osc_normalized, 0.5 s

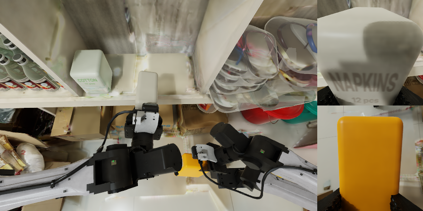R 60 -169 431, -22 52 -82, 96 -2 -28, 42. L 223 39 622, 96 -3 -27, -7 -99 -13, 53. Camera 51 6 1038, 40 -2 -92, -3 -100 1

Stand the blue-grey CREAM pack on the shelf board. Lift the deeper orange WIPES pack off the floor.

[0.000, 0.000, 0.000, 0.000, 0.000, 0.000, 1.00, 0.002, 0.003, 0.014, -0.015, -0.007, 0.010, 0.75]
